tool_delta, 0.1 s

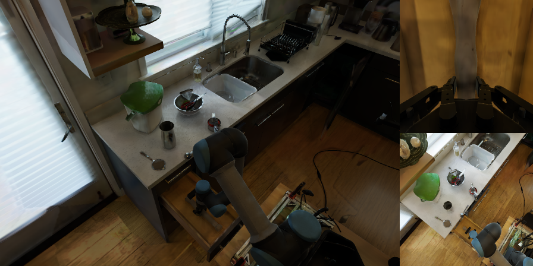R 15 1354 631, 0 100 0, 72 0 69, 35. Camera 1079, 0 73 69, 100 0 0

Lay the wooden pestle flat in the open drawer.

R499499502500500499526
